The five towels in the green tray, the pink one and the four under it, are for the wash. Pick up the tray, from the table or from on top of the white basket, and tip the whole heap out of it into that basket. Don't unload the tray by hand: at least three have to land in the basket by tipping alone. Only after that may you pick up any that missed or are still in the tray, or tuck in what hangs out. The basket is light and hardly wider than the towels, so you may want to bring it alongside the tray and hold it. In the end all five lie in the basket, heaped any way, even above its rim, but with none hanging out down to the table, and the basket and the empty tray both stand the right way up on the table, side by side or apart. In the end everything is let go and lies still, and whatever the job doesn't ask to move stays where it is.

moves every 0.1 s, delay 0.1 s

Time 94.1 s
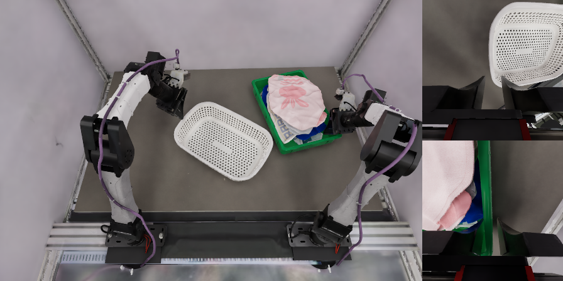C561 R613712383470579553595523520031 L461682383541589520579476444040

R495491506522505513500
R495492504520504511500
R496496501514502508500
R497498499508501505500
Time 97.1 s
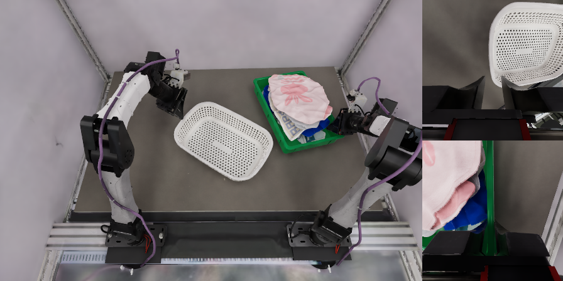C561 R613705385464564568593530521012 L461682383541589520579476444040

R504434504504501502490
R503441508507500502490
R502447511510499502490
R501452514512499501490
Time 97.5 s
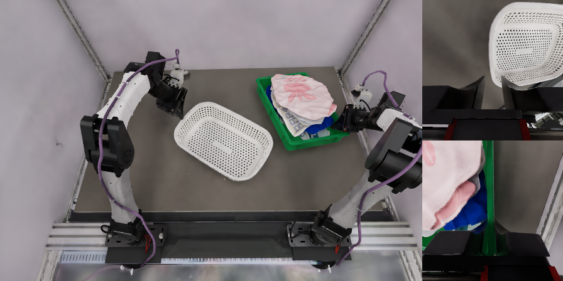C561 R614700383465569563593532516012 L461682383541589520579476444040

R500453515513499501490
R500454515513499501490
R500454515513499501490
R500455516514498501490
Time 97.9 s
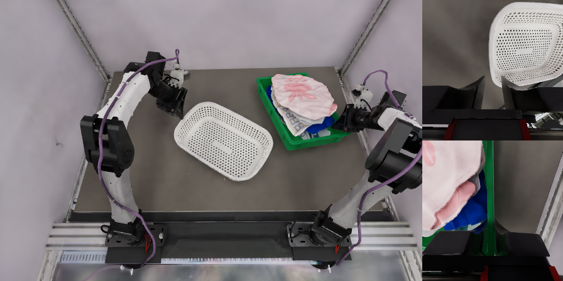C561 R614698383465568564593532516012 L461682383541589520579476444040

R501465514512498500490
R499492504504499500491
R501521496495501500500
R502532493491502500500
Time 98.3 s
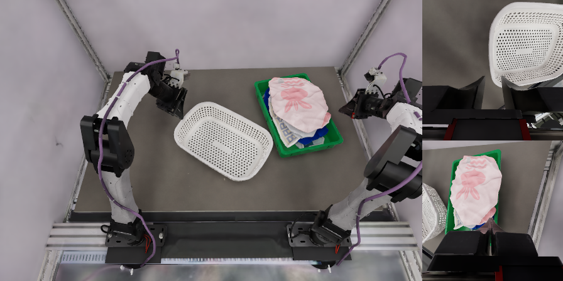C561 R614680389463555574592529525000 L461682383541589520579476444040

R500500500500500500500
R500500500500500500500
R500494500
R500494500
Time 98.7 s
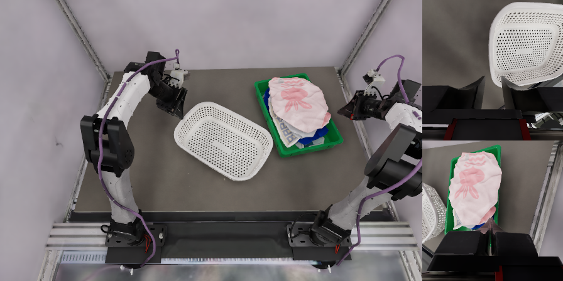C561 R614683388462556573592531524000 L461682383541589520579476444040

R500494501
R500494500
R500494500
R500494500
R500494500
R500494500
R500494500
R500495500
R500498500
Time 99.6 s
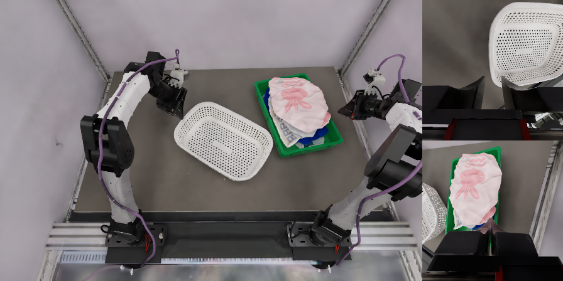C561 R614682388462556574592530524000 L461682383541589520579476444040

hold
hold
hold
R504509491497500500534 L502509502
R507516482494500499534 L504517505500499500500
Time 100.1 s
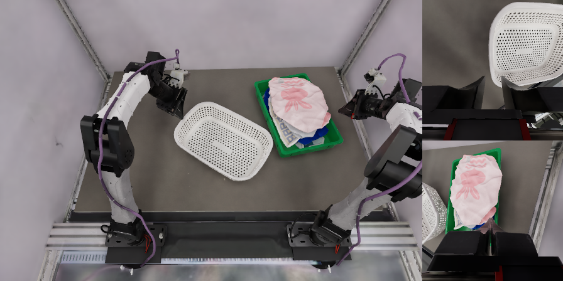C561 R614681388462556574592530524002 L461682383541589521579476444040

R510527471491501498529 L507529508500498500500
R509537462488501499500 L508539510499496500500
R505534466488501499500 L508535509499497500500
R500534476490500499500 L511536509498497500500
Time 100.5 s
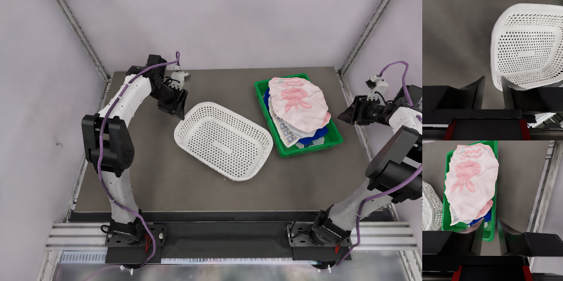C561 R617686383464559572593530522033 L462687385542588522580476445040

R498534485493500498500 L512538509
R494538490494500498500 L513540508
R494539494495500498500 L513542507497499502500
R495536500497500497500 L510534504498499502460
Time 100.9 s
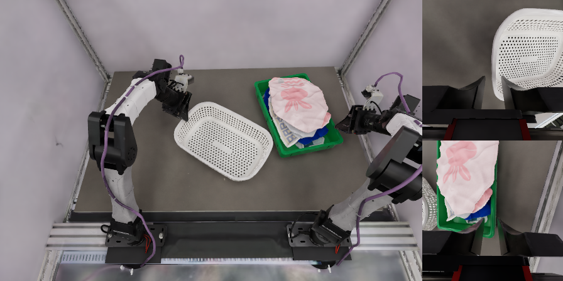C561 R615694378463563569593532520033 L465694388542588523580476445040

R495535503498500498500 L506526503498499502460
R493537504497500499500 L503519501498499502473
R491538503496500500500 L501518500497499501489
R494531501495501500500 L501517500497499501489
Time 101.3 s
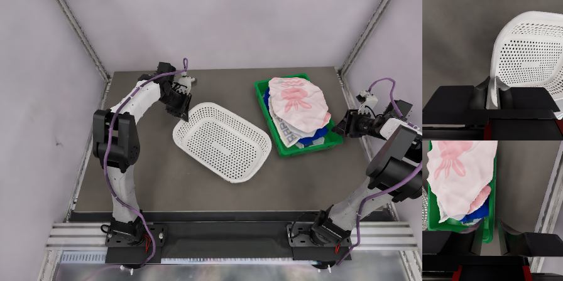C561 R615699379464562570593530522033 L466696388542588524580476445012

R496524500495501500500 L501517500497499501489
R497519499495501500466 L498506499497499501490
R497518498495501500466 L495496498497499501490
R497518497495501500478 L482490495497499501490
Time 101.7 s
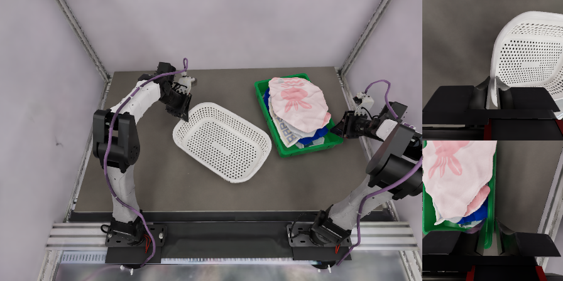C561 R614701380464561570593529522013 L466696388542588524580476445012

R497519496494501500488 L469484491497498501490
R497518496494501500488 L466482488
R497518496494501500488 L458482484
R497517494494501500490 L456482480
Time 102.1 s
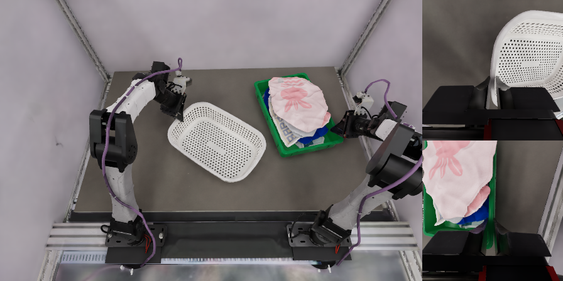C561 R614701380464561571593529522013 L459696388540589523582477447012

R497517493494500501490 L456484477
R497517492494500501490 L470485479
R497517492494500501490 L471487479499502497490
R497517492494500501490 L471488479499502496490
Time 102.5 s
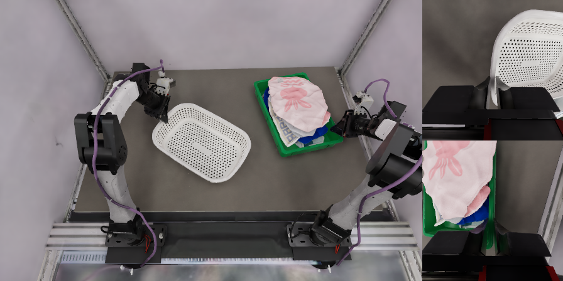C561 R614701381465561571593529522013 L445695386537590524584479450012

R497517492494500501490 L465489476499502496490
R497517492494500501490 L473488480499502496490
R496517492494500501490 L471488480500502496490
R497517492494500501490 L472488479500503495490
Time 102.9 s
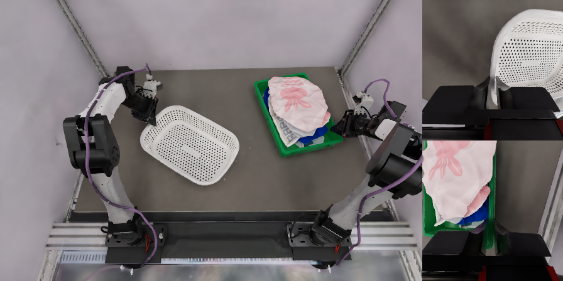C561 R614701381465561571593529522013 L433695382536590524585479451012

R497517492494500501490 L468489476499503495490
R497517492494500501490 L475488479499502495490
R497517492494500501490 L475496479499502495490
R497517492494500501490 L479502479499503495490
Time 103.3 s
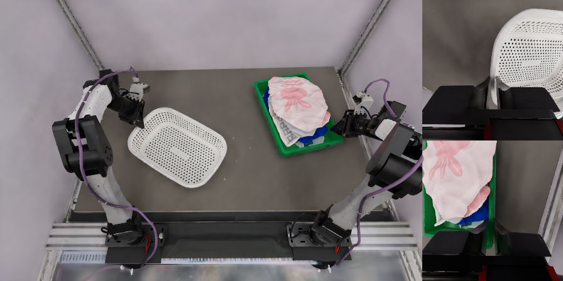C561 R614701381465561571593529522013 L420695379536590525585480452012

R497517492494500501490 L486503481499503495490
R497517492494500501490 L490508484499503496490
R497517492494500501490 L493515487499503497490
R497517492494500501490 L498516488499503497490
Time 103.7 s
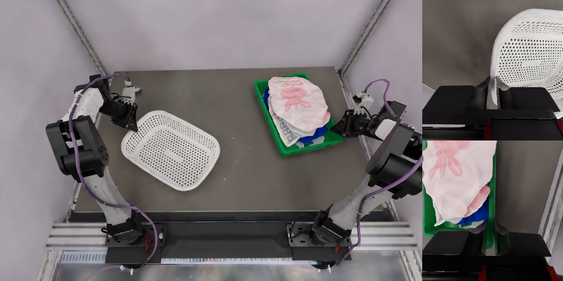C561 R614701381465561571593529522013 L416696377538589526584478451012

R497517492494500501490 L499516489498502498490
R497517492494500501490 L499515489497502499529
R497517492494500501490 L498515488496502499529
R497517492494500501490 L494504486495502500527
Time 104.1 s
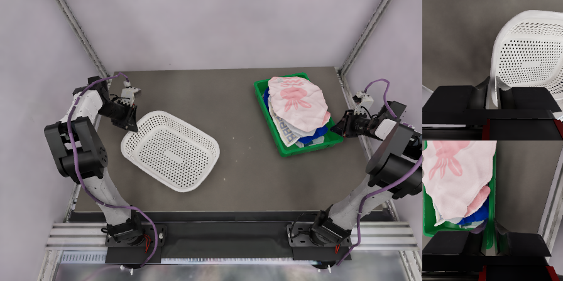C561 R614701381465561571593529522013 L417698376540588527583477449038

R497517492494500501490 L490489489497501500500
R497517492494500501490 L491486490497501500500
R497517492494500501490 L493480491
R497517492494500501490 L495477492
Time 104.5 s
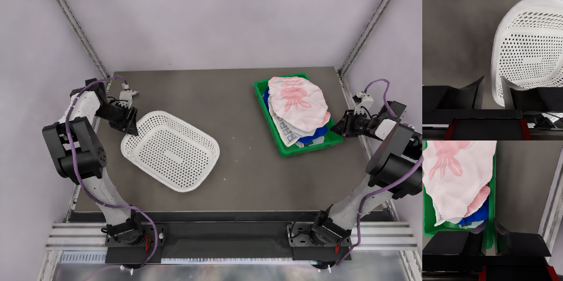C561 R614701381465561571593529522013 L414696374540588525583477449040

R497517492494500501490 L496476491
R497517492494500501490 L496476492
R497517492494500501490 L497477492
R497517492494500501490 L498478492
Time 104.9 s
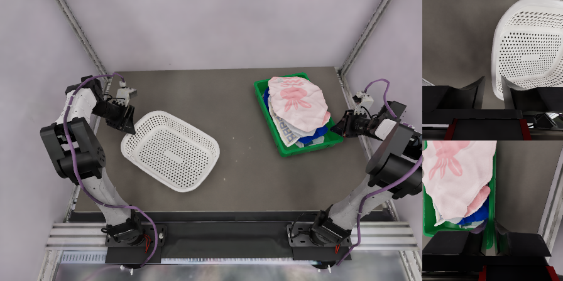C561 R614701381465561571593529522013 L413693373540588524583476449040

R497517492494500501490 L498478492
R497517492494500501490 L498477493
R497517492494500501490 L498476494
R497517492494500501490 L498477495
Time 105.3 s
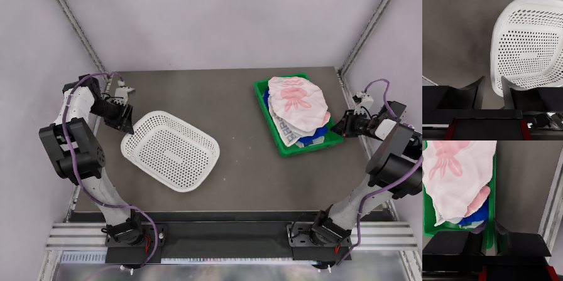C561 R614701381465561571593529522013 L412691372541588523582475449040

R497517492494500501490 L499480495
R497517492494500501490 L500482495
R496517492494500501490 L500484495
R496517492494500501490 L500484496
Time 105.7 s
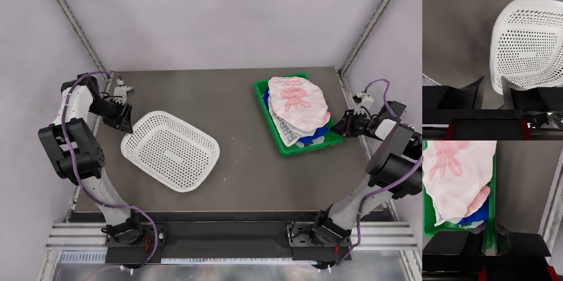C561 R614701381465561571593529522013 L412690372541589522582475449040

R497517492494500501490 L500484496
R497517492494500501490 L500485497
R497517492494500501490 L500489498
R496517492494500501490 L500495499
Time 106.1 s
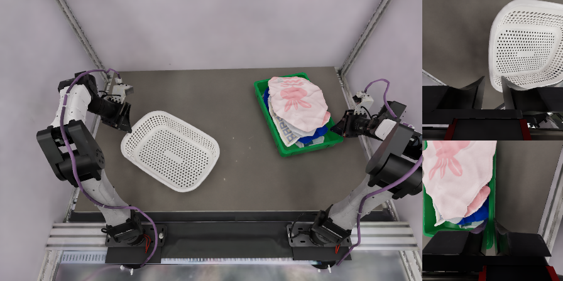C561 R614701381465561571593529522013 L412686371540588524583476449040

R497517492494500501490
R497517492494500501490 L500504500
R497517492494500501490 L500504501
R497517492494500501490 L500504501
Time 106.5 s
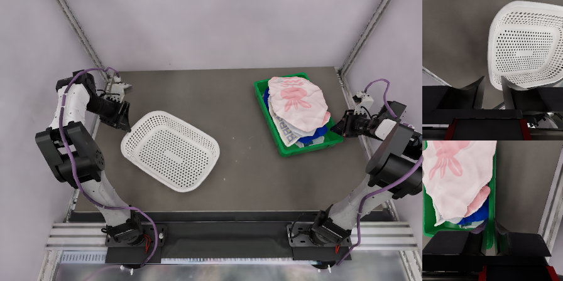C561 R614701381465561571593529522013 L412685371540588524583476449040

R497517492494500501490 L500504501
R497517492494500501490 L500504501
R496517492494500501490 L500504501
R497517492494500501490 L500504501
R497517492494500501490 L500504501
R498512494495500500515 L500504501
R499507496497500500515 L500504501
R498510495496500500514 L500503501
R497507494497500501500 L500502501
R497505495
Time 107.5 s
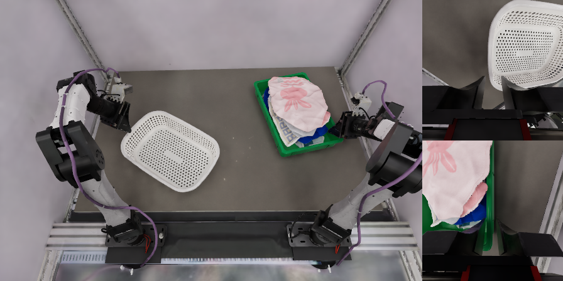C561 R614704380466564569594529520027 L412686371541588523583476449040

R496505495497499501500
R497504496
R497502497
R498500497
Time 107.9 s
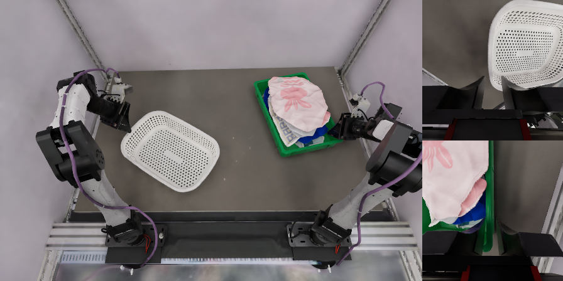C561 R614706379466565568594529519027 L412686371540588523583476449040

R498499497
R498499497
R498499497
R498499497
R498499497
R498499498
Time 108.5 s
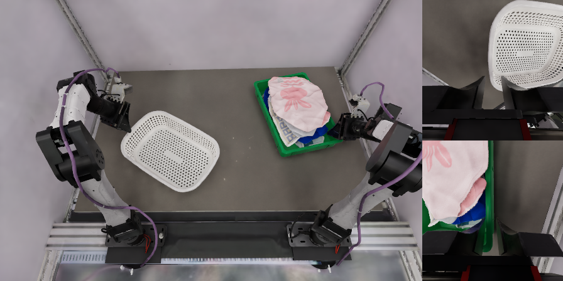C561 R614707379466565568594529519027 L412686371540588524583476449040

R498498498
R498498498
R498498498
R498498498
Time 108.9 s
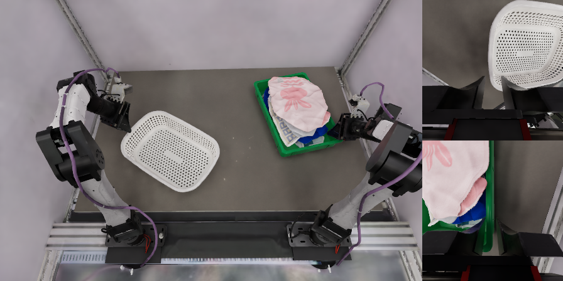C561 R613707379466565568594529520027 L412686371540588524583476449040

R499499499
hold
hold
R501498500
